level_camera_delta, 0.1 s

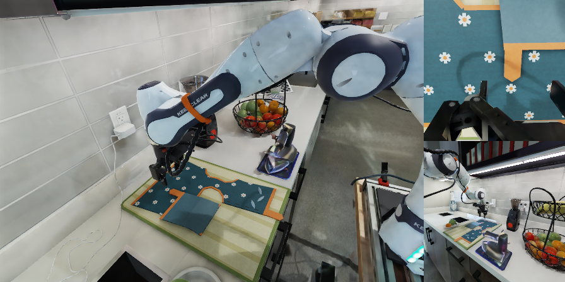R -184 509 557, 0 100 0, -52 0 -86, 73. Camera 603, -4 54 84, 100 7 0

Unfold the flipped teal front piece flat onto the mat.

R502513498500499500470
